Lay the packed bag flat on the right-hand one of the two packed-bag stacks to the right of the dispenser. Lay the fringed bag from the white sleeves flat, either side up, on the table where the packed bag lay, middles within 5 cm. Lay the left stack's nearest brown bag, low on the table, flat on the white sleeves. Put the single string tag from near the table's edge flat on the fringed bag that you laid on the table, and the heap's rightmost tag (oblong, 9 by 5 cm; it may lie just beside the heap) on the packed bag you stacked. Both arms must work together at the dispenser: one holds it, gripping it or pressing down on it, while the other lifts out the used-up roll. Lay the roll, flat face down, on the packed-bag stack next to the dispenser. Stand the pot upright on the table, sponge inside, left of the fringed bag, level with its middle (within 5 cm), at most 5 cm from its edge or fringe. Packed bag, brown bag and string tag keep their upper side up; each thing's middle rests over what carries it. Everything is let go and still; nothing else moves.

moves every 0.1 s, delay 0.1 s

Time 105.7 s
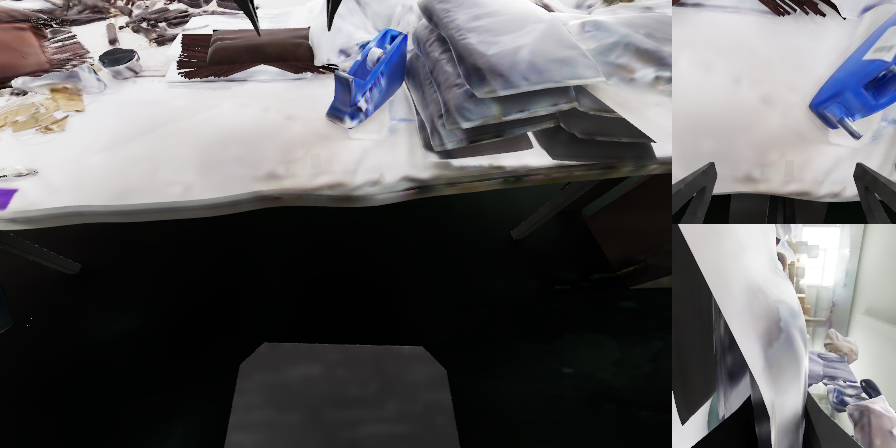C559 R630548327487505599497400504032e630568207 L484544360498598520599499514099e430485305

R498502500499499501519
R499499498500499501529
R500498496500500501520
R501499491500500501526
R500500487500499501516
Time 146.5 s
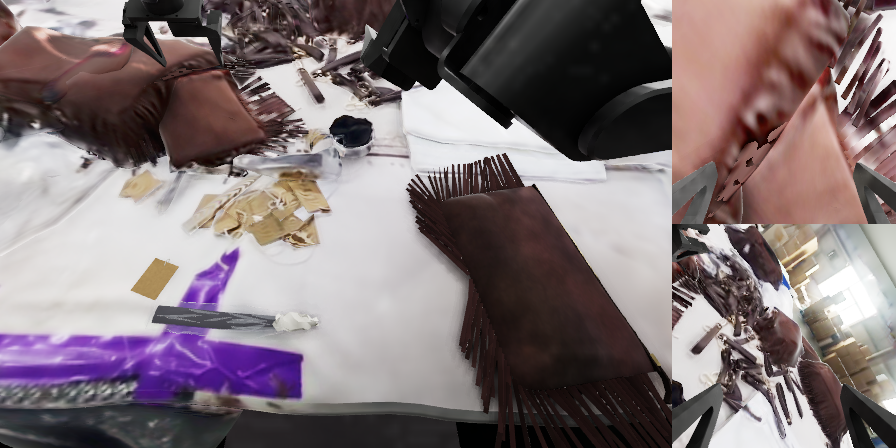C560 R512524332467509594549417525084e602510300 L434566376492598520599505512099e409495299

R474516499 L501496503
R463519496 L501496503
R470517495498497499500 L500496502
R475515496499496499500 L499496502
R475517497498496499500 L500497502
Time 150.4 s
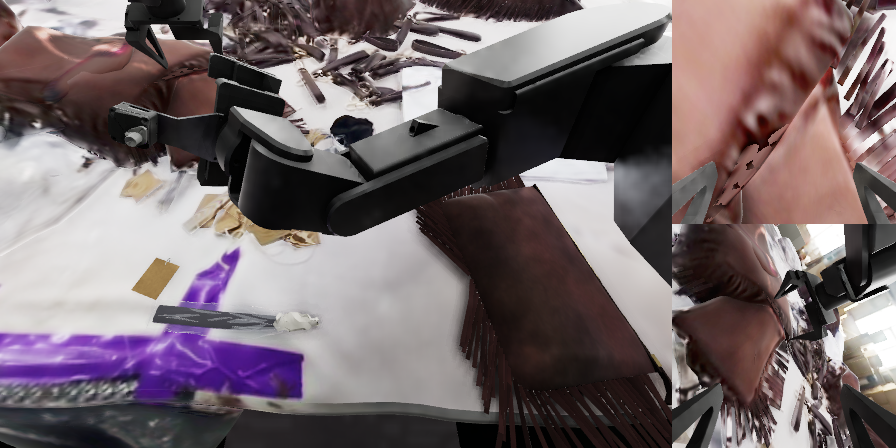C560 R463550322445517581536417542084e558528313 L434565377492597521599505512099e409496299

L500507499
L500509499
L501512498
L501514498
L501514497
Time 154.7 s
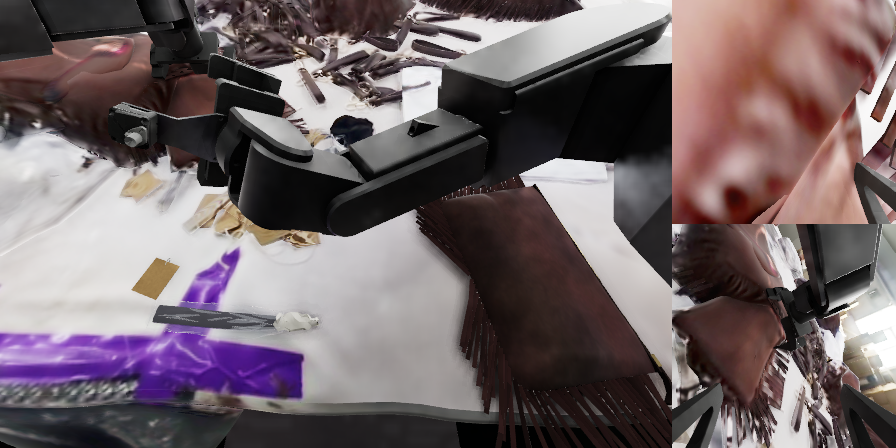C560 R463550322445517581536417542084e558528313 L434580380494597524599503513097e410506302

L501516494497500501488
L500516494497500501488
L500515494497500501488
L500515494497500501488
L500515494497500501488
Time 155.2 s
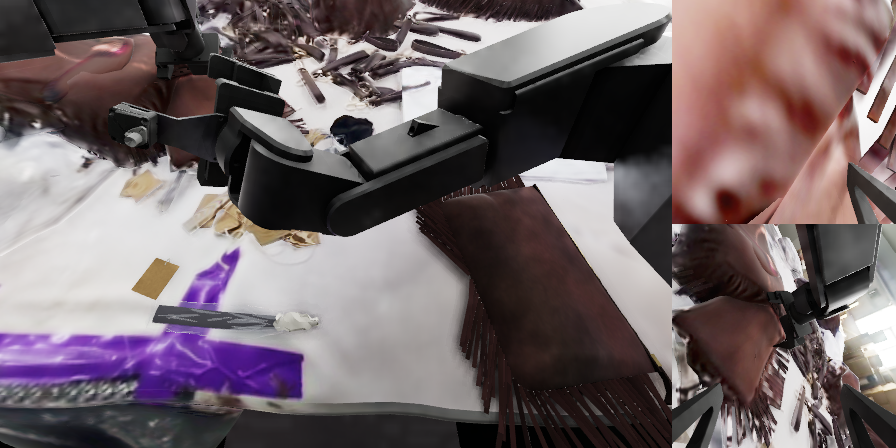C560 R463550322445517581536417542084e558528313 L434580380494597524599503513086e410507303

L500516493497500501488
L499516493496500502488
L499517493496500502488
L499517493497500502489
L499518492496500502490
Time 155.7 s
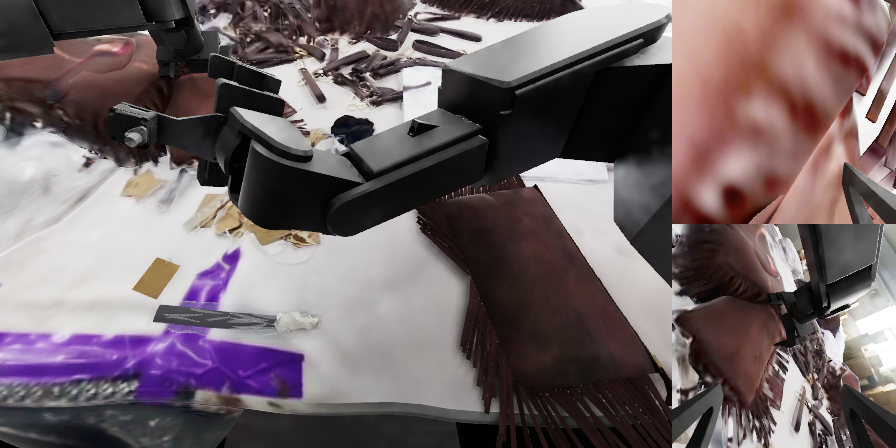C560 R463550322445517581536417542084e558528313 L435580381494597524599503513080e410506303

L499519492496501502494
L499519492496500502494
L499519492496500502494
L499518492496500502504
L499519492496500502500
L499519492496501502500
L499519492496500502500
L499519492496500502500
L499519492496500502500
L499519492496500502500
L499519492496500502500
L499519492496500502500
L499519492496500502500
L499519492496500502500
L499519492496500502500
R500503500 L505518492496504502500
R500505500 L512517493496507502500
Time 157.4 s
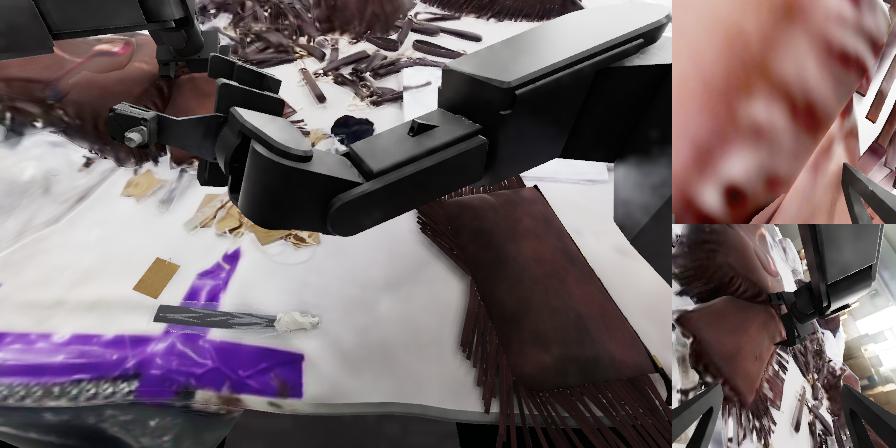C560 R463550322445517581536417542084e558529313 L435580381494597525599502513079e410506303

R500508500 L517516493496509502500
R500508500 L522516492496510502500
R500507500 L526516491496511502500
R500507500 L529516489495512502500
R500507500 L532517487495513501500
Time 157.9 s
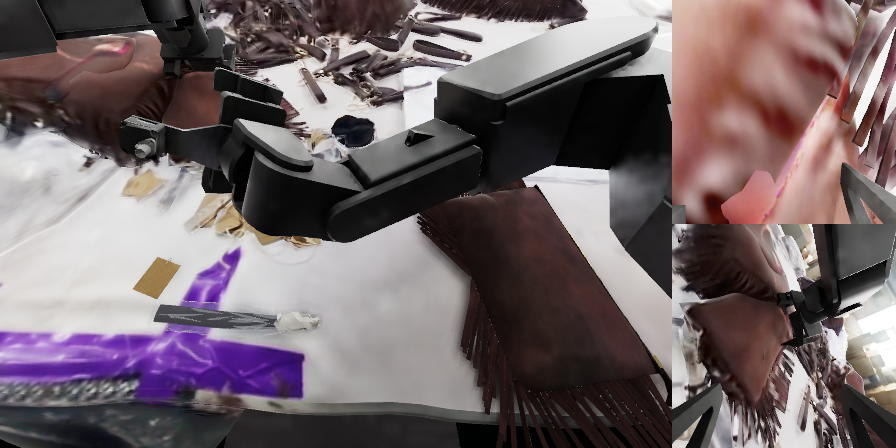C560 R463554322445518581536417543084e558531313 L438579382496596526600504503078e412506303

R500507500 L534517486495514501504
R500507500 L532516486495513505500
R500507500 L530515486494511508504
R500508500 L527515486492508513500
R500507500 L524514486490506518500
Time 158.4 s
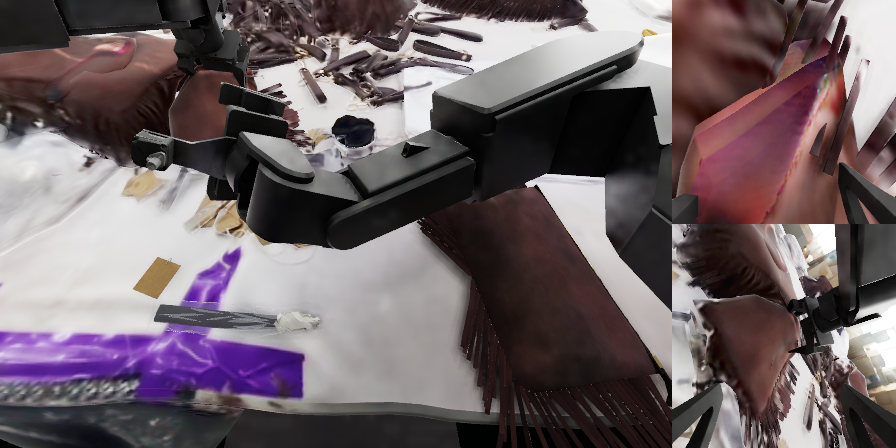C560 R463558322445518581536417543084e558534312 L444578381489596525599513493075e417504306

R501507500 L523514487490506519504
R501507500 L520515490491505519500e538506516
R500507500 L516516490491504518504e535510514
R501506501 L515518490491502515500
R501504501 L512519491492502513500
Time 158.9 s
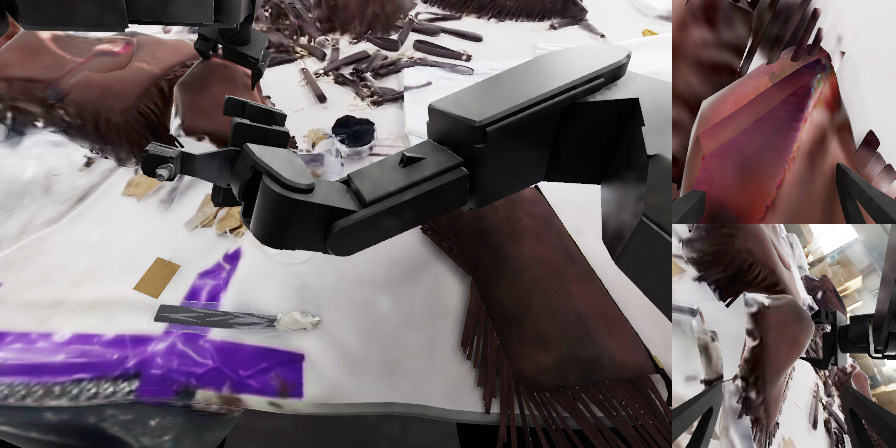C560 R463561322445519581536417543084e558536312 L449574381462591518591540489072e432501311

R501504500 L512519491492503514504
R501505500 L512519491492503515500
R501506500 L512519491492503514500
R500503501 L509521490494502508500
L508523489495502503500e504515504
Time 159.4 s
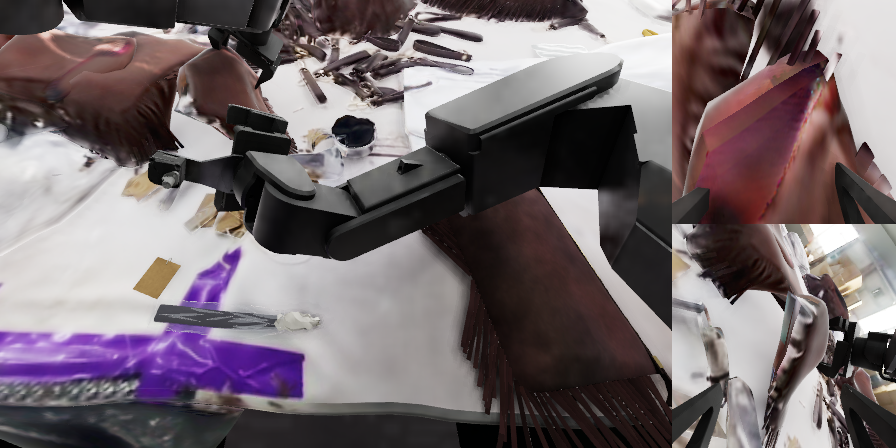C560 R463563322445518581536417543084e557538311 L451573382446583514582556488071e444501313

Re504504499 L508523488494503501500e501515503
Re504503499 L508524488494502500504
L506524488494502499500
R502497502 L507524488494502499500
R501497502 L506524487494501499500
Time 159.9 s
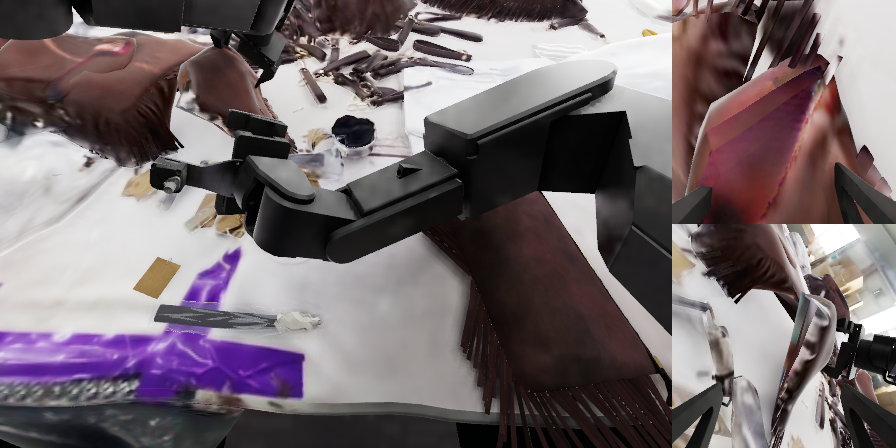C560 R463564322444519581535417543084e557539311 L451572382444581515580558487070e444501313

R501498501 L506525487494502500500
R500498501 L506524487494502500500
L507524487494502499500
L507524487494502499500
L506524487494502499500
